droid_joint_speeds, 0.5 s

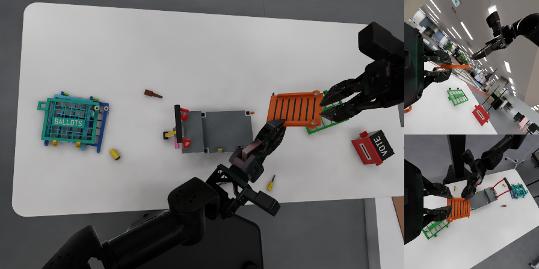R joints -98 -51 92 -99 -42 64 66, 455 -203 251, -14 32 -94, 92 -30 -24, 24. L joints -24 26 -73 -96 -18 6 28, 437 -137 163, 73 -68 7, -42 -53 -73, 14. Camera 300 194 843, 15 -18 -97, -3 -98 18

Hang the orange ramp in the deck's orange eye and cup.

[0.07, 0.01, -0.01, -0.01, -0.03, -0.01, -0.09, 0.75, -0.07, -0.06, -0.06, -0.01, -0.16, 0.25, -0.08, 1.00]
